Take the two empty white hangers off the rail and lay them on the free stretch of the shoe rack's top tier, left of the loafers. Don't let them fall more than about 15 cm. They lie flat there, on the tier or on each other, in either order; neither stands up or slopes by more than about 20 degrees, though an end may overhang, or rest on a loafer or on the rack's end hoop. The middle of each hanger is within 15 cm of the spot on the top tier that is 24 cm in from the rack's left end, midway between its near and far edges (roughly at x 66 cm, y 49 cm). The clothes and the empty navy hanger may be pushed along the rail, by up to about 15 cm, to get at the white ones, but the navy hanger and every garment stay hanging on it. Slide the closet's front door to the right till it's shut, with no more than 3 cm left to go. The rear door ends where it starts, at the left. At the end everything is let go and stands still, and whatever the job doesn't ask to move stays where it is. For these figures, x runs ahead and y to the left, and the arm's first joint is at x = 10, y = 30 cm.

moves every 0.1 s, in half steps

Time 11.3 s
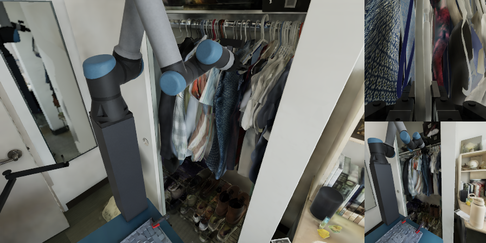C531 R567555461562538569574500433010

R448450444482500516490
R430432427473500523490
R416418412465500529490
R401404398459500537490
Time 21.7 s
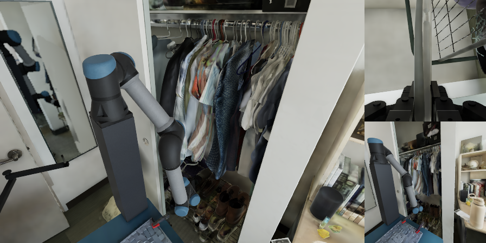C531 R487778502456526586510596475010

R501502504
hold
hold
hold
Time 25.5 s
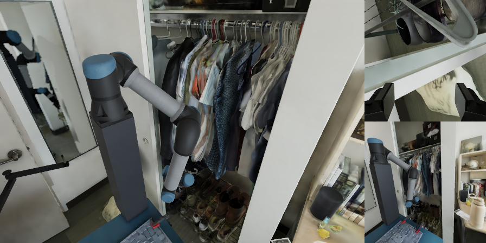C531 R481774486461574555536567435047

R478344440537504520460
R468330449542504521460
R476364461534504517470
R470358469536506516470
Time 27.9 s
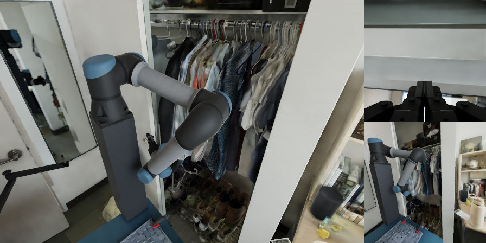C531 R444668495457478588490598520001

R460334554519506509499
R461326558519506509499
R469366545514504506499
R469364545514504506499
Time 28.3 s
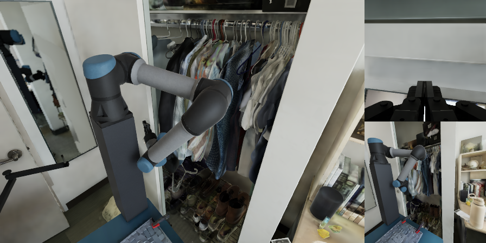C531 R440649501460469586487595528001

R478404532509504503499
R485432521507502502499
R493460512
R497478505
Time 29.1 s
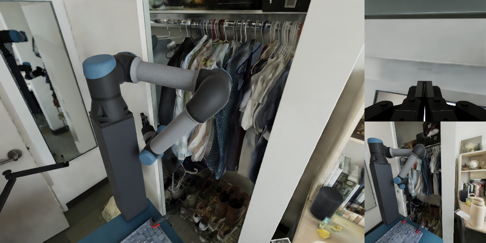C531 R437639505462466586486594531001

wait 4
R502502499
R502502501
R503502503
R506502505
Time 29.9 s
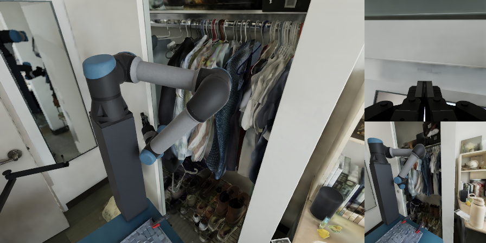C531 R437639505462466586486594531001

R506502505
R506502505
R506500505
R506500505
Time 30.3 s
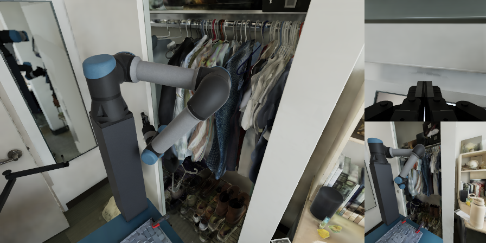C531 R438639506462466586486594531001

R506502505
R506502505
R506502505
R506502505
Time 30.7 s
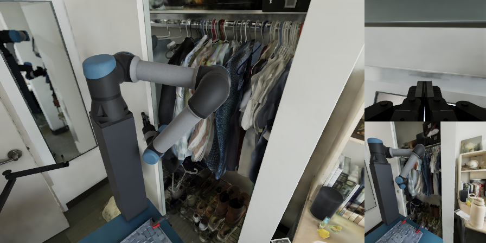C531 R438639506462465586486594531001

R507502504
R500500500
hold
R499500498
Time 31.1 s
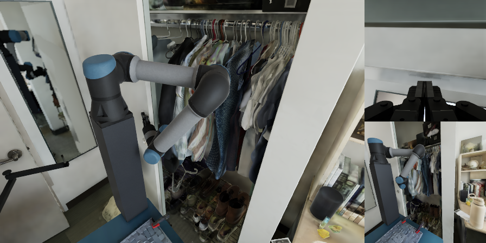C531 R438639506461466585486594532001

hold
R500500500
R501500502
R501500504
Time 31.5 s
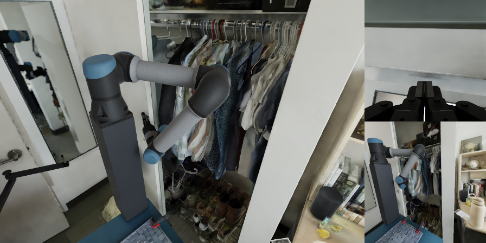C531 R438639506461466586487594531001

R504500505
R504500505
R504500505
R505500503
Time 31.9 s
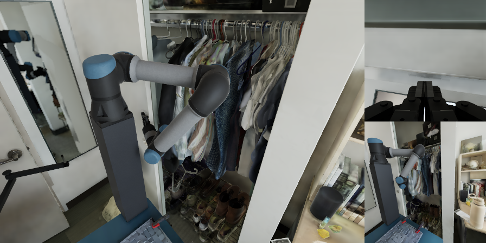C531 R438639506461466585486594532001

R505500503
R507500502
R507500502
R507500502
R507500502
R507500502
R509504502
R509506502
R513506500
R514506498
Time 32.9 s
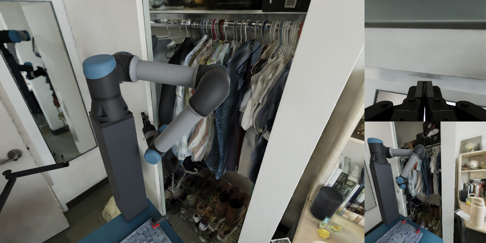C531 R438639506461465585486594532001

R517506495
R521506492
R524506489
R527506486
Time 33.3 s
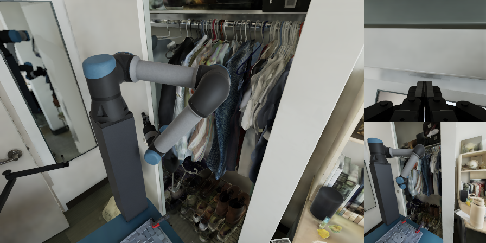C531 R439639506461465585485594532001

R532506482
R535506479
R541506475
R544504472
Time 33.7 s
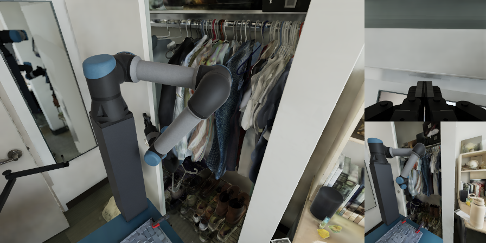C531 R442639503461465585485594532001

R547504469
R549504469
R549504467
R550504466499504498499
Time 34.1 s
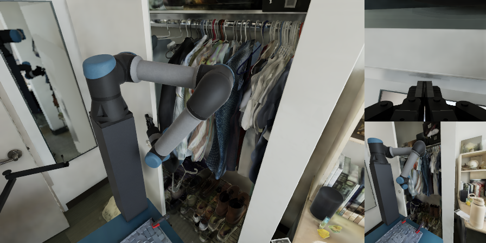C531 R446639500461465585485594532001

R550504466
R549504467
R549504467498506501499
R550504466498506501499
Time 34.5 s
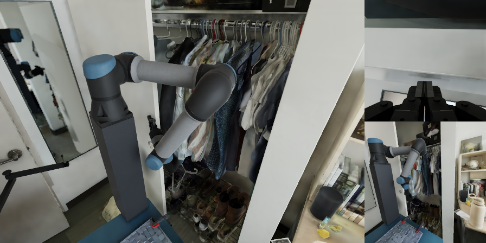C531 R450639496461465585486594532001

R550504466498506499499
R550504466
R550504466
R550504464
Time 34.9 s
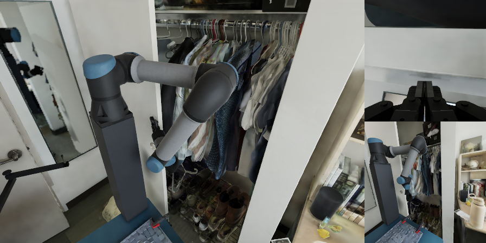C531 R455639492462465585486594532001

R550504464
R550504466
R550504466498506499499
R550504466498506499499
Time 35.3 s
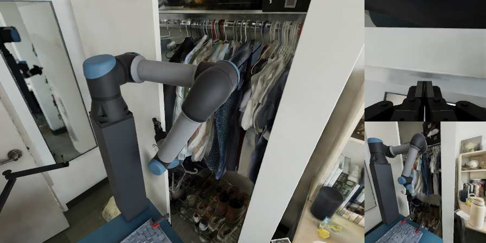C531 R459639488462465586486594532001

R550504464498506499499
R550504464498506499499
R550504464498506499499
R550504464498506499499
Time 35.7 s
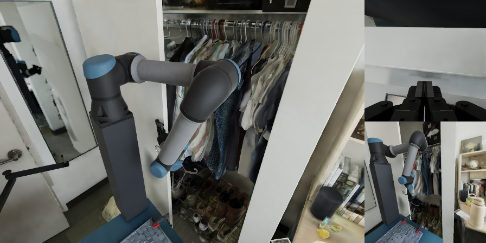C531 R464639484463465586487594532001

R550504464
R549504467
R549504467
R549504467
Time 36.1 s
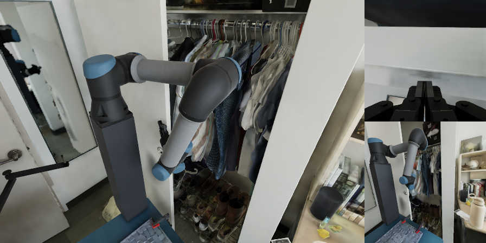C531 R468639480464465587487594532001

R548504465496504499499
R550502464496504499499
R550502464496506499499
R550502464498506499499
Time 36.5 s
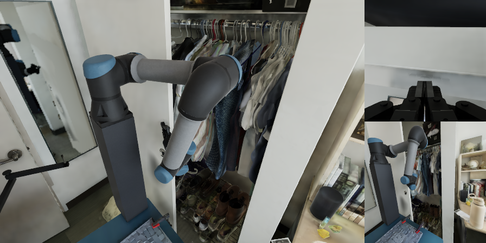C531 R473639476464466587487594531001

R550502464498506499499
R548502465
R548502465
R548502465
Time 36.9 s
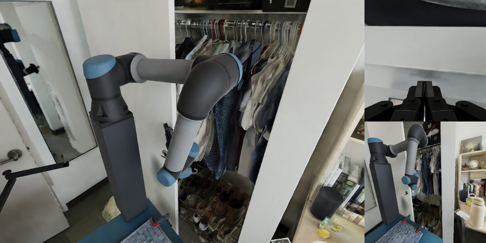C531 R477639472465466587488594531001

R548502465
R548502465498504499499
R550502464
R550502464498504499499
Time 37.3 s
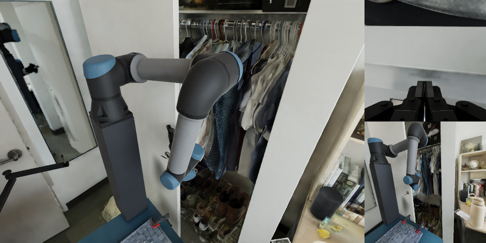C531 R482639469466466588488594531001

R550502464498504499499
R548502465496506499499
R548502465496506499499
R548502465496506499499
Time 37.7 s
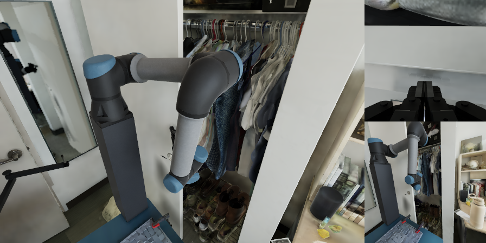C531 R486639465466467588488594531001

R548502465498506499499
R548502465498506499499
R548502465498506499499
R548502465498504499499
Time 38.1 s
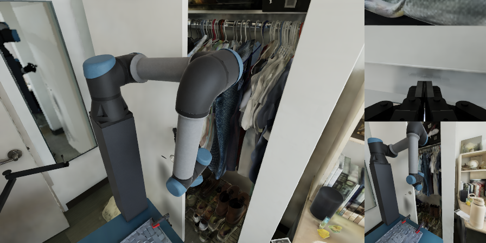C531 R490639461468467589489595531001

R548502465497504497499
R548502465497504497499
R548502465495506497499
R548502465496506499499
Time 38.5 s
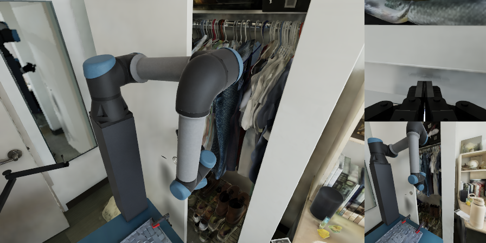C531 R495639457468468589489595530001

R548502465496508499499
R548502465496508499499
R548502465496508499499
R548502465495508497499
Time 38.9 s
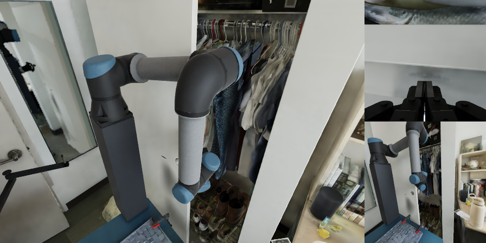C531 R499639453470469590490595530001

R550502464495508497499
R548502465497508497499
R548502465498510499499
R548502465498510499499
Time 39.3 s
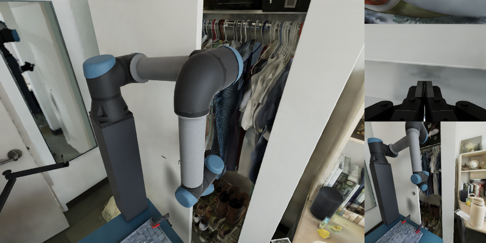C531 R504639449472470591491595529001

R548502465496510499499
R548502465496508499499
R548502465495508497499
R548502465495508497499
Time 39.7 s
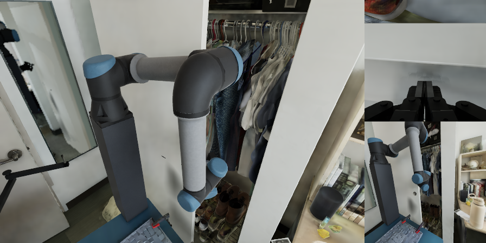C531 R508639445474470592492595529001

R550502464495508497499
R548502465496508499499
R548502465496508499499
R548502465496510499499
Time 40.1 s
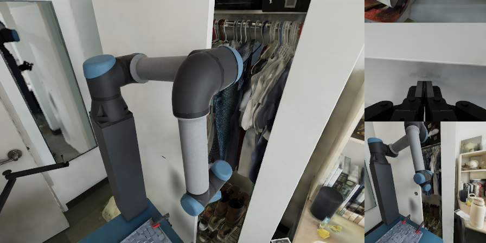C531 R513639441476471593493596528001

R548502465496510499499
R548502465495510497499
R548502465495508497499
R548502465495508497499
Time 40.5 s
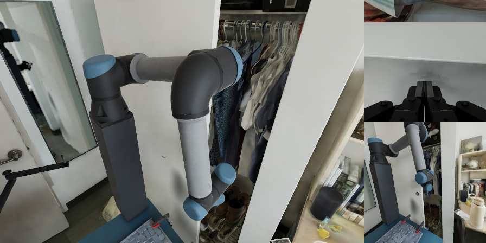C531 R517639438479472594494596527001

R548502465495508497499
R547502467496508499499
R549502467496508499499
R549500467496508499499
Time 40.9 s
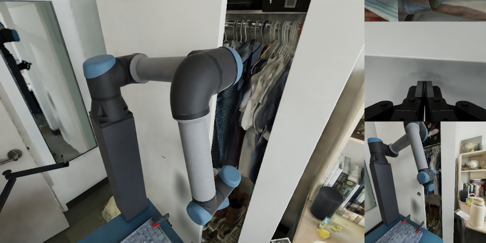C531 R522639434481473594495596526001

R548500465498508499499
R547500467498508499499
R547500467498510499499
R545500468498510501499
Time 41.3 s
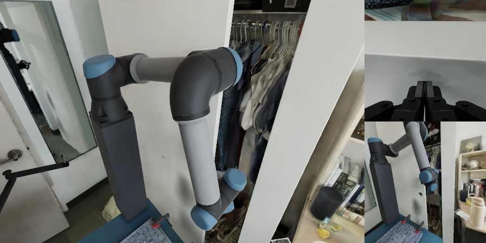C531 R527639429483475595496597525001

R545500468498510501499
R543500470498508501499
R543500470498508501499
R543500470498508501499
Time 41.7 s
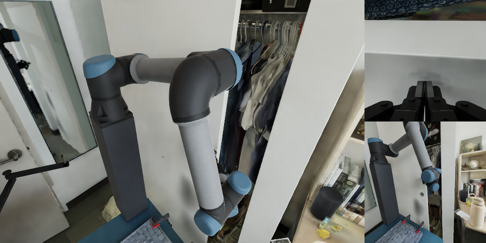C531 R531639426485476596497597524001

R543500469498508501499
R545500468498508501499
R545500468498508501499
R545500468498508501499
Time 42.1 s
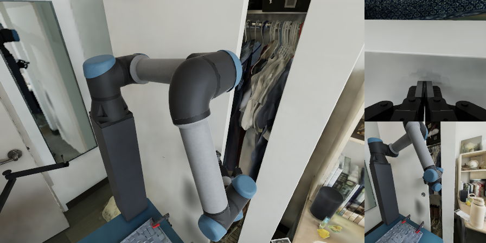C531 R536638422487477596498597523001

R545500468498508501499
R543500470499508502499
R543500470499508502499
R543500470499508502499
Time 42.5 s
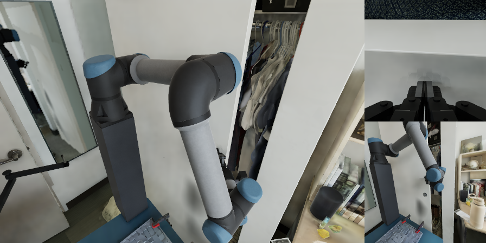C531 R540638418490477597498597523001

R543500470498508501499
R543500470498508501499
R543500469498508501499
R545500468498508501499
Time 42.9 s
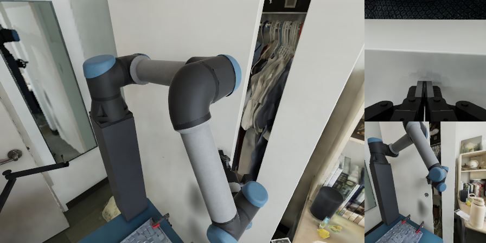C531 R544638414492478597499598522001

R545500468498508501499
R543500470498508501499
R541500471498508501499
R541500471499508502499
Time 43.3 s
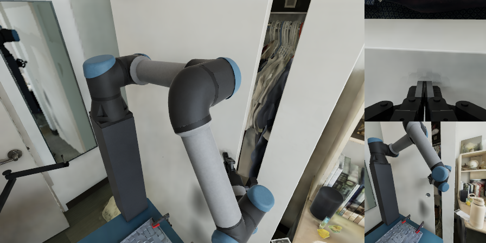C531 R549638410494479598500598521001

R543500470499508502499
R543500469499508502499
R545500468498508501499
R545500468498508501499
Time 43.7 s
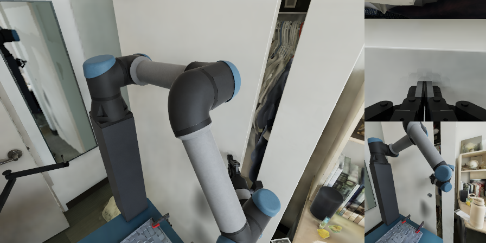C531 R553638406497480598500598520001

R545500468498508501499
R543500470498508501499
R543500470500508500499
R543500470500506500499
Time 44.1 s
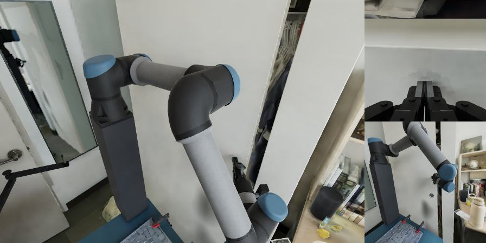C531 R558638402499480598500598520001

R543500470500506500499
R543500470498506501499
R543500470498508501499
R543500469498508501499
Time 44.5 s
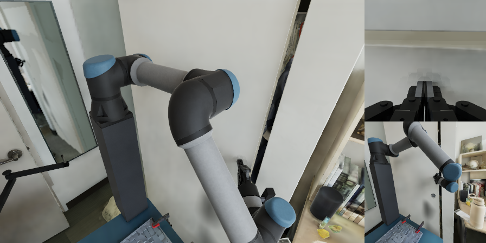C531 R562638399501481598501598519001

R545500468499508502499
R543500470499508502499
R540500473499506502499
R536500475500506500499
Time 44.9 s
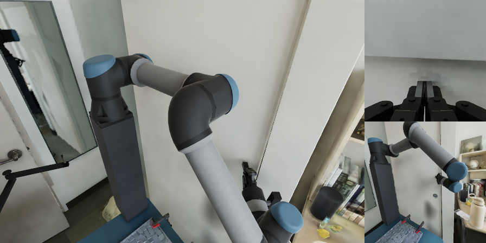C531 R567638395504482598501598518001

R519490473
R504480472
R479446456500504500540
R458416442500502500540
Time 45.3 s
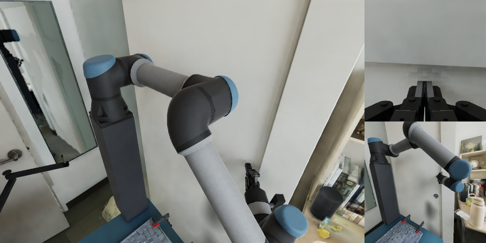C531 R568636391505481598501598519001

R443382429500502500540
R435358423500500500540
R448384438500500500540
R464416456498500501540
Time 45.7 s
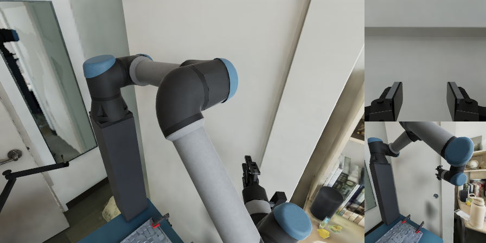C531 R561622383506481598501598519041

R478450475498500501540
R490472486498500501540
R494486493500500500530
R496492495500500500515
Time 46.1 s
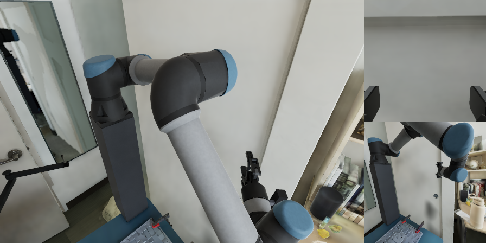C531 R559618381506482598501598518081

R499496496
hold
hold
hold
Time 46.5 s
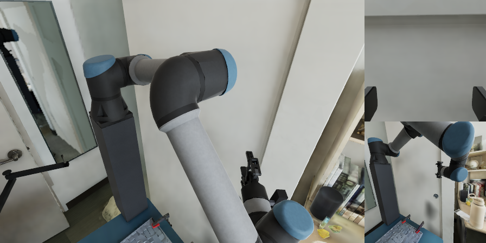C531 R559617381506482598501598518085

hold
hold
hold
hold
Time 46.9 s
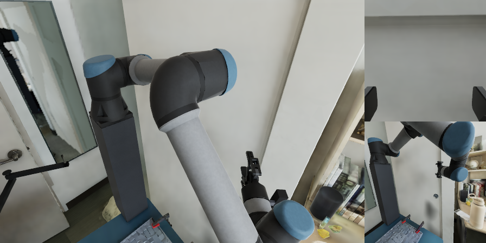C531 R559617381506482598501598518085

hold
hold
hold
hold
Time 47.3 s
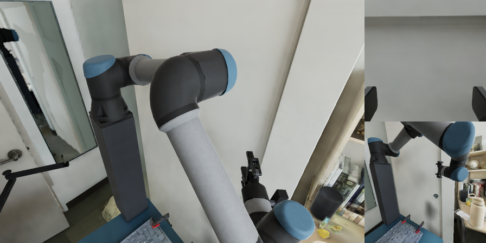C531 R559617381506482598501598518085

hold
hold
hold
hold
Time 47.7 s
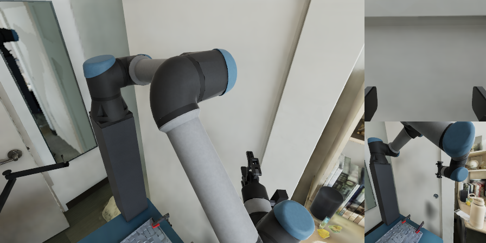C531 R559617381506482598501598518085

done
